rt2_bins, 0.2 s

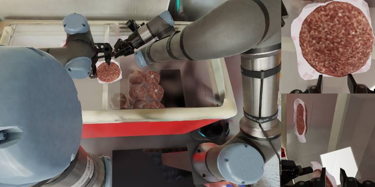R 540 75 4, -22 81 -54, 14 -52 -84, 26. L 450 174 2, 0 0 -100, -100 -8 0, 45. Camera 56 41 722, 35 -10 -93, -10 -99 7

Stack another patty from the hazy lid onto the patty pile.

0 128 128 128 128 128 128 179 128 127 128 128 128 128 127
